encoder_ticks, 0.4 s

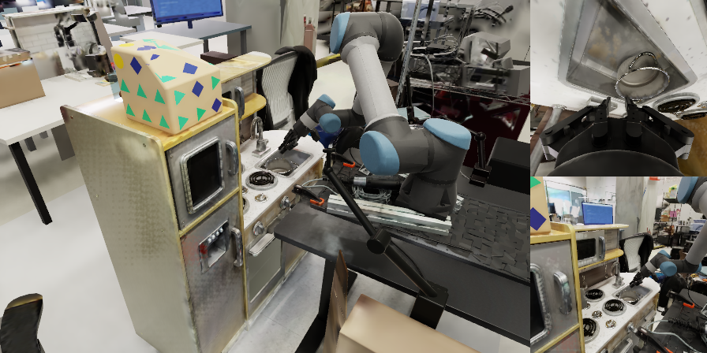R joints -226 -32 98 -161 -50 98, 651 -253 114, 50 40 -77, -62 79 1, 29. Camera -86 940 869, 48 -69 -54, -82 -57 0
-522,1684,3162,221,1475,3163,29

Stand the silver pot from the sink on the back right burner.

-512,1720,3145,194,1474,3173,30
